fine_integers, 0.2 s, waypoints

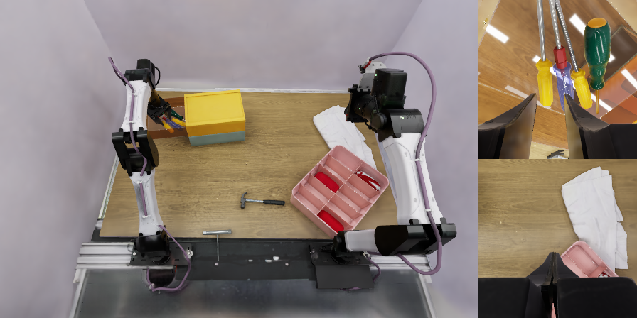R 368 -289 340, 81 3 -58, 4 -100 0, 0. L 492 337 129, 23 5 -97, 70 -71 13, 29. Camera -156 50 961, 49 -1 -87, 0 -100 1
36762,-28948,34007,-27779,-553,-14304,0,49195,33709,12867,28392,11872,3634,2858

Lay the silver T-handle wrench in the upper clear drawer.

36767,-28948,34013,-27796,-550,-14282,0,48505,33542,17652,27893,11682,5006,2774
